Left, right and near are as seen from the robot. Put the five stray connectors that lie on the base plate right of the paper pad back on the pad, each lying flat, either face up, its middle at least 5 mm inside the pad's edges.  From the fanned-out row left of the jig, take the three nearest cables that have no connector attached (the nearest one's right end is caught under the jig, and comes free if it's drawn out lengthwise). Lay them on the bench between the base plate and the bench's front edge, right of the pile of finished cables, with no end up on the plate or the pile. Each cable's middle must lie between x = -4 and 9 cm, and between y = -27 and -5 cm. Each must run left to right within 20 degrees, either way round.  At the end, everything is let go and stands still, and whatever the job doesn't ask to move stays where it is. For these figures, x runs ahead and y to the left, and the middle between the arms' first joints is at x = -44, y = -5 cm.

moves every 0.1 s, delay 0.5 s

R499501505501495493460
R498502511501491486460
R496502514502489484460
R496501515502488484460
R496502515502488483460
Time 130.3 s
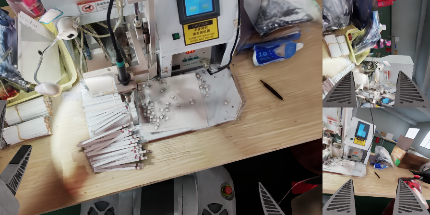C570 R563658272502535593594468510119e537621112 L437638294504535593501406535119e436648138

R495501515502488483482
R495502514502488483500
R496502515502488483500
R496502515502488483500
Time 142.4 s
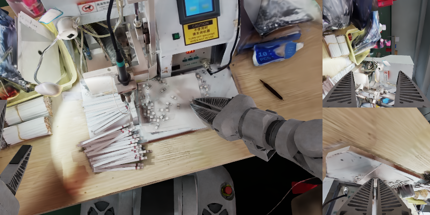C570 R521693323447570548432498427009e603634209 L437638294504535593501406535119e436648138

R501503500
hold
hold
R501497500
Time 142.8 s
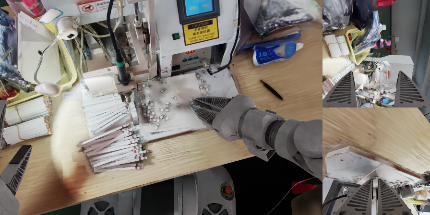C570 R521694323447570548432498427015e603634209 L437638294504535593501406535119e436648138

R501494500
R507489506500501500495
R512487512500503500495
R513488512500504500500
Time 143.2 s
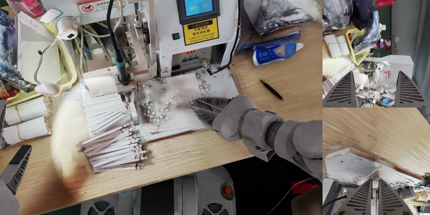C570 R521694323447570548432499427017e603634209 L437638294504535593501406535119e436648138

R508492507
R507494506
R507493507500502501500
R507493507
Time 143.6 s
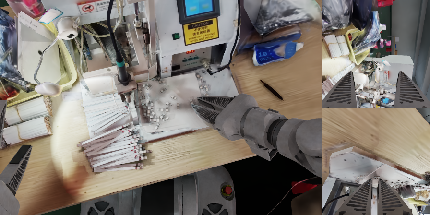C570 R523692324448571548431499428014e603633210 L437638294504535593501406535119e436648138

R506495505
R505495504500501500500
R504495504
R504495504500501501500
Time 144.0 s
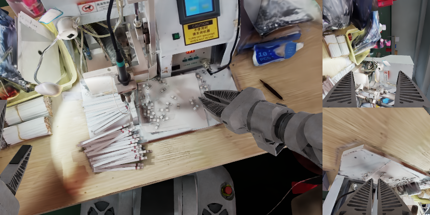C570 R527690327450571550429499430012e604632211 L437638294504535593501406535119e436648138

R504495504
R503495504500501500500
R501495503
R499496502
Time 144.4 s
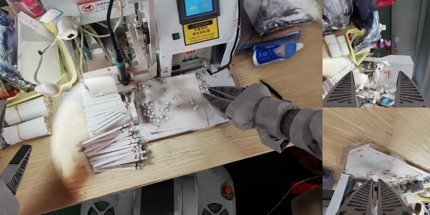C570 R529688329451571551428499431012e604631211 L437638294504535593501406535119e436648138

R498497501
R498497500
R498497500
R498497500
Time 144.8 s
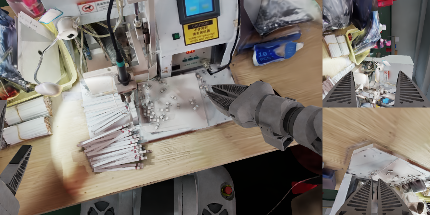C570 R531688330452571551427499432012e604631212 L437638294504535593501406535119e436648138

hold
hold
hold
hold
R497507503
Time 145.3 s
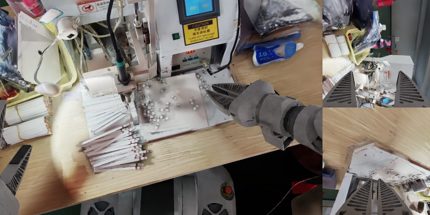C570 R531687330452571552427499432012e604631212 L437638294504535593501406535119e436648138

R495513505
R496512504
R496509504
R497510503
R497509503
R497507503
R497506502
